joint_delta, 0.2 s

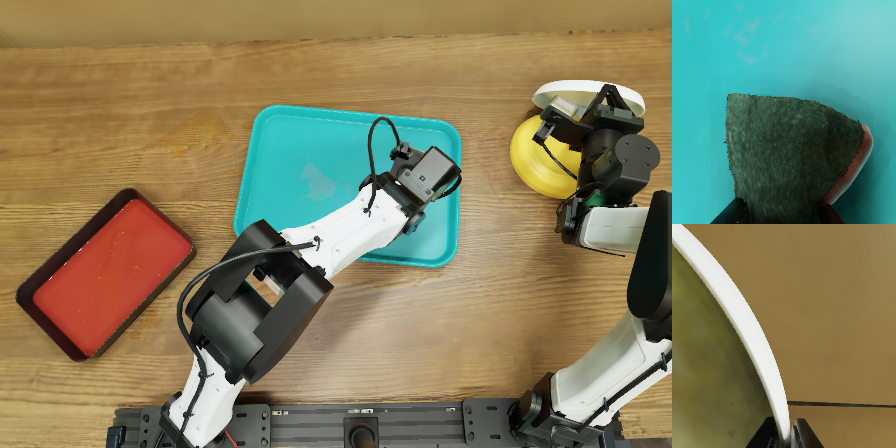R joints -18 115 46 68 1 -90, 497 -407 168, 95 -30 0, 0 2 100, 3. L joints -45 124 85 -31 -20 -22, 374 -54 34, 47 0 -88, -32 -93 -17, 26. Camera 66 35 788, 33 1 -94, -2 -100 -1

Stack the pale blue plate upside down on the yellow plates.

R500497499501498503497 L500500500500500500474
